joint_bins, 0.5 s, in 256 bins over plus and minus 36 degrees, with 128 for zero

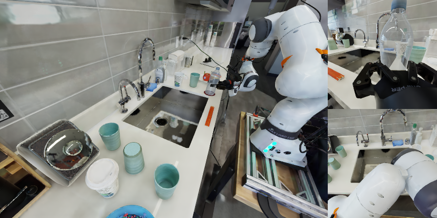R joints -54 51 -22 -112 88 69 17, 373 -370 263, 87 50 4, 50 -87 0, 66. Camera 276 611 681, 35 -72 -60, -88 -48 5

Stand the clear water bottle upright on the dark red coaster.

129 128 127 128 129 127 127 255
